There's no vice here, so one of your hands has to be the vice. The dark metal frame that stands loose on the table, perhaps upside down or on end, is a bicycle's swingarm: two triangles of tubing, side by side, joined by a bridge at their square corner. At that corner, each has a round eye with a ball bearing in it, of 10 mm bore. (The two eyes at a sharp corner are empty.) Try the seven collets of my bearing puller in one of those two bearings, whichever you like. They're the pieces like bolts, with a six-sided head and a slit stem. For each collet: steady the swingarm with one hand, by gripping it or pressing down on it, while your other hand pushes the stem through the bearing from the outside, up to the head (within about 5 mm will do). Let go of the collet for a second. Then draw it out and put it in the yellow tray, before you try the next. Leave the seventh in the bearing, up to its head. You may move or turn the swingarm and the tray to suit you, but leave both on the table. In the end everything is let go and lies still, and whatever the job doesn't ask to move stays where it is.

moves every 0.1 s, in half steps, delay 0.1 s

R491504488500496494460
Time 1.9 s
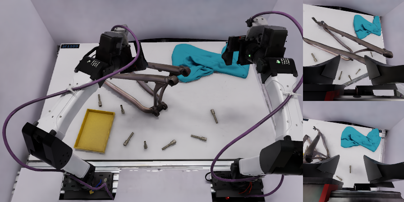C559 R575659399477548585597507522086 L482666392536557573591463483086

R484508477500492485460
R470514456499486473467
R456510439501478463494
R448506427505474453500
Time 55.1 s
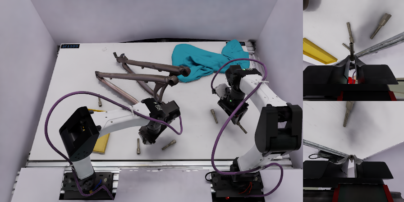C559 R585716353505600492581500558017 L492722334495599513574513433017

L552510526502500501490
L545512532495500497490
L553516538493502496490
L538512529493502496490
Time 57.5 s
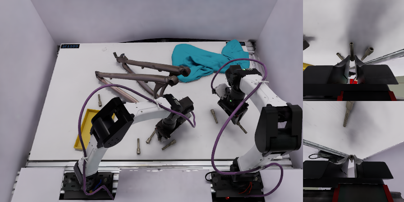C559 R585716353505600492581500558017 L506737341498600500569501427017

L505496503
L505496503
L503496503
L502496501
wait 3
L500500500500500500514
L500500500500500500513
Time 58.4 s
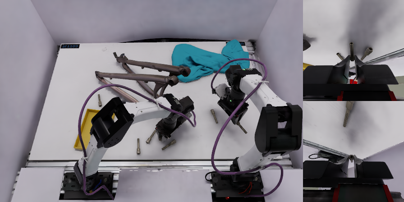C559 R585716353505600492581500558017 L507736341499600501569501427017

L500500500500500500512
hold
hold
hold
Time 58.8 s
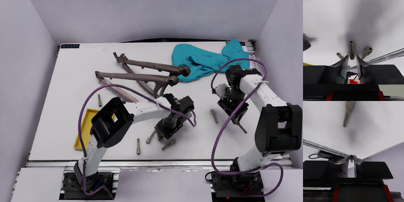C559 R585716353505600492581500558017 L507736342499600501569501427029

hold
L498494499
L498488499
L498476499
L498464499
L496454493501498504513
L492448485503498505513
L485442465510496516509
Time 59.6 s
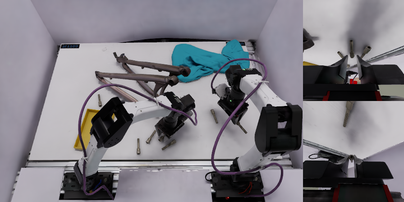C559 R585716353505600492581500558017 L508733342499600501569501427037

L477436444519494524500
L469430427529492532500
L461428419536488536500
L439434431542480537500
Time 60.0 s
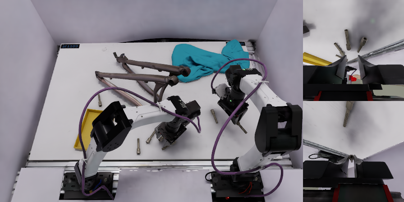C559 R585716353505600492581500558017 L507728334489599506568512427041

L420440446548472533500
L399448476547464523500
L382456497543462514500
L390464514537464507500
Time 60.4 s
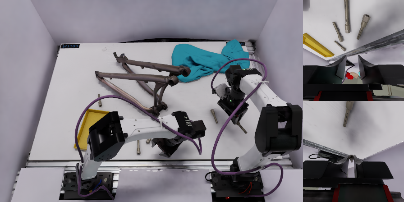C559 R585716353505600492581500558017 L499722324476595521571532437041

L399470532532466496500
L406478545529468491500
L402486552525470485500
L412488560524472481500
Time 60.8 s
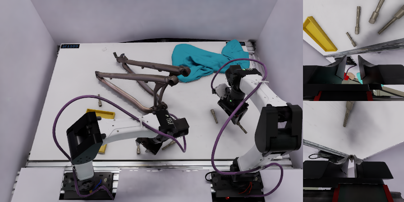C559 R585716353505600492581500558017 L484718327473593526580537452041

L419492564521474478500
L424494567519476479500
L445498551515486486500
L449498550514488488500
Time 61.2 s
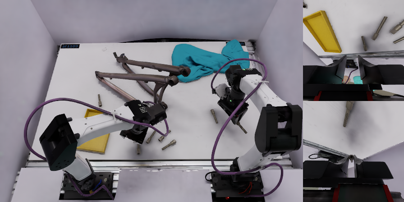C559 R585716353505600492581500558017 L471716335479594529591529470041

L450500554513490486500
L437502561511486485500
L429498568510482483500
L437496570510484483500
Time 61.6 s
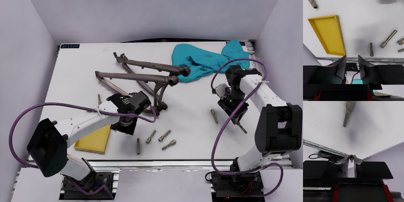C559 R585716353505600492581500558017 L461715344482594530595524480041

L445498568508486483500
L447502569509488485500
L450504573509488485500
L451504576509488485500
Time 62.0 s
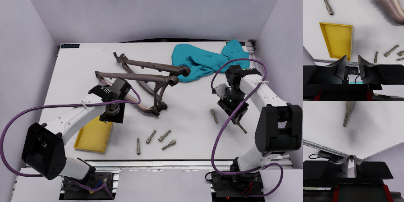C559 R585716353505600492581500558017 L451714354486594531598517493041

L470504561508492490500
L474506567508492490500
L476508574510490489500
L465510587509486487500
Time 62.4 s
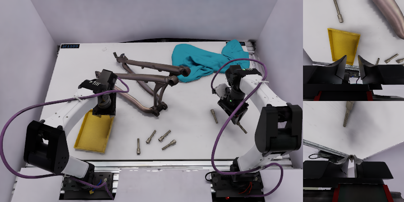C559 R585716353505600492581500558017 L444715362488595530599512501041

L471508573510488491500
L475516572508488492500
L477522572508488492500
L471528580508486492500
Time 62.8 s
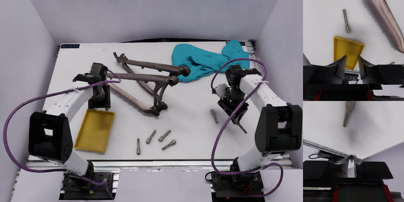C559 R585716353505600492581500558017 L438717371489595530599508510041

L473522565509488494500
L481520554509490494500
L488516551511494495500
L486518551509492496500
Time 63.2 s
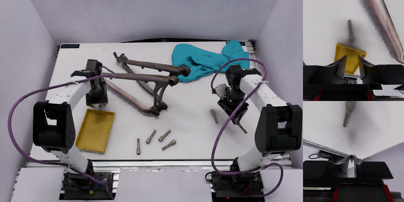C559 R585716353505600492581500558017 L433722378490595529598505517041

L485520547507492496500
L490516540507494496500
L494512534507496496500
L495512530508496498500
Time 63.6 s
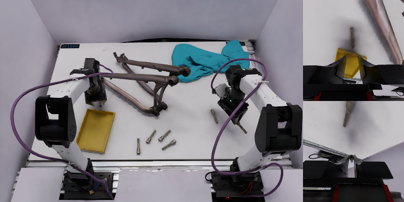C559 R585716353505600492581500558017 L431725383490595529598504521041

L495512530508496498500
L495514528508496498500
L495516528508496498500
L496512526508496498500
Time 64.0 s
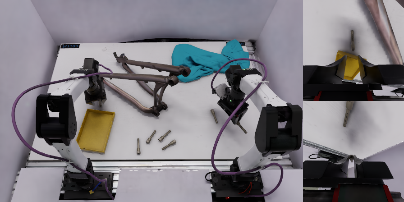C559 R585716353505600492581500558017 L430727384491595529597503522041

L497508521506496499500
L499504519506498499500
L500502516
L500502516506498500500
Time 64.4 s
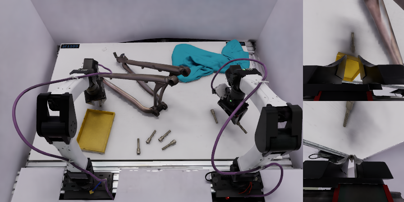C559 R585716353505600492581500558017 L430728385491595530597502523041

L500500516506498500500
L500500515
L501500510
L500500506
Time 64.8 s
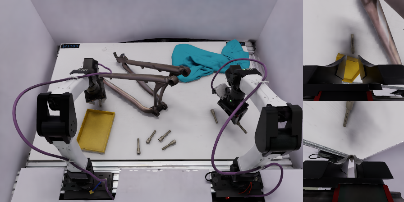C559 R585716353505600492581500558017 L430728387491594532597501523041

hold
hold
hold
hold
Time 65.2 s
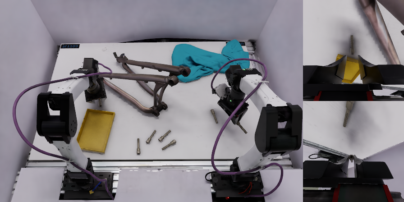C559 R585716353505600492581500558017 L430728388491594533597501523041

L500512500
L500522500
L498530500498498500500
L499526496
L498528490
L497526488
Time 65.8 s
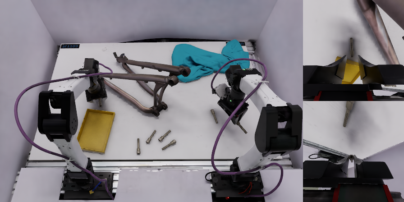C559 R585716353505600492581500558017 L430730389491594533597501524041

L497530486
L496532484
L496534483494498500500
L496532483
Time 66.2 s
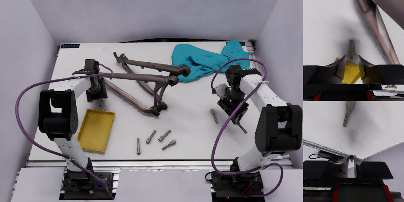C559 R585716353505600492581500558017 L430732390491594534597500524041

L496526483
L497520482
L497516482
L497516482
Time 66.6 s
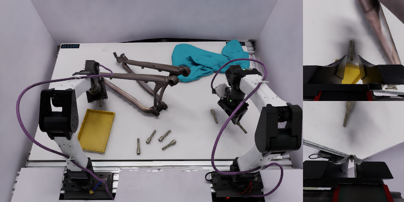C559 R585716353505600492581500558017 L430734390491594534597500524041

L497516480
L497514482
L499508488
L499502496
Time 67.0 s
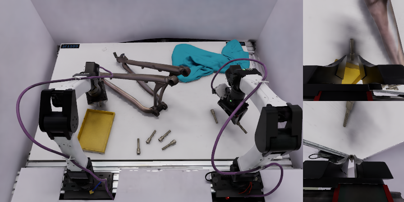C559 R585716353505600492581500558017 L429736388491594532597501525041

hold
hold
L500500500500500500460
L500500500500500500460
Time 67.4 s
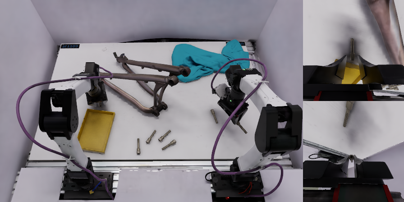C559 R585716353505600492581500558017 L429736388491594532597501525035

L500500498500500500472
L500500500500500500484
L500500500500500500484
L500500500500500500484
L500492500
L500482500
L501468498
L501454498502498500490
L506430492505492497490
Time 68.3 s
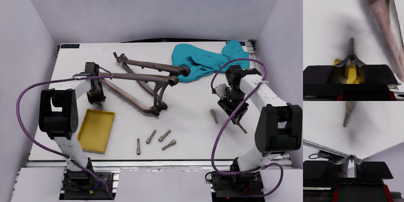C559 R585716353505600492581500558017 L429736388491595531597501525017

L514404490509486494490
L535394483516484492490
L554392478520484491490
L561410472518486489490
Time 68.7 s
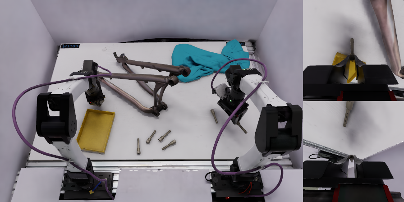C559 R585716353505600492581500558017 L431728385491594532595498531017

L575440456513494493490
L574466444507498494490
L577478437
L553478458506500499490
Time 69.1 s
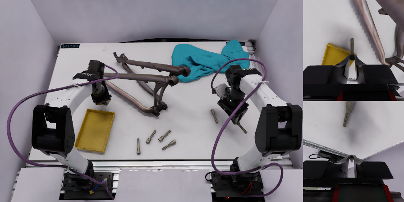C559 R585716353505600492581500558017 L442721380496593537594492532017

L550478460509498502490
L551486458509500502490
L561490449509502504490
L551486464511502501490
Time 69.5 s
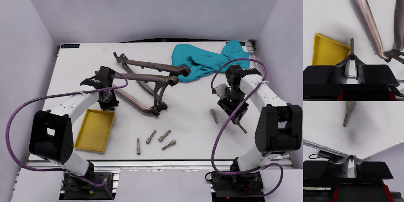C559 R585716353505600492581500558017 L451721372497593537595491530017

L545492466511500501490
L540502463511498501490
L550512452511498503490
L543504466513500501490
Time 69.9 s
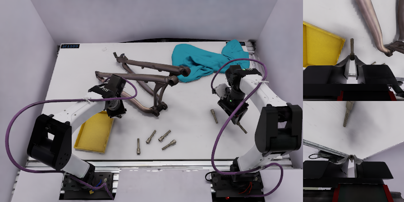C559 R585716353505600492581500558017 L459724364498593537596492527017

L544504472513502501490
L544506476513502501490
L551516466511508503490
L543508475509506502490
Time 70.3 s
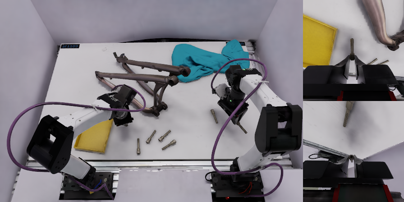C559 R585716353505600492581500558017 L466728356498593536597493523017

L545506482505514505490
L546504492504518507490
L547506492502522510490
L555500496502528508490
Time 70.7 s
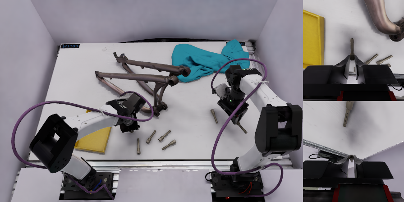C559 R585716353505600492581500558017 L473731350499594534599496515017

L550490510504528507490
L545488515503526505490
L538490511503526505490
L529490507503522505490
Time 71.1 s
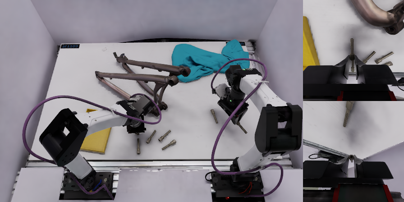C559 R585716353505600492581500558017 L479733349499594533600499505017

L522492505503518503490
L521494509504516501490
L521500509504514501490
L523502509504514501490
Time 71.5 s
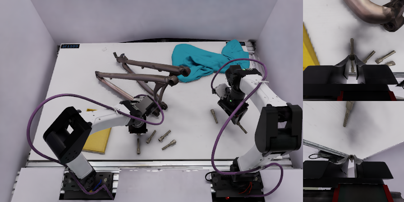C559 R585716353505600492581500558017 L480734349499595532600501499017

L523500509504512499490
L520496507504510499490
L518490508504508499490
L517490508504508499490
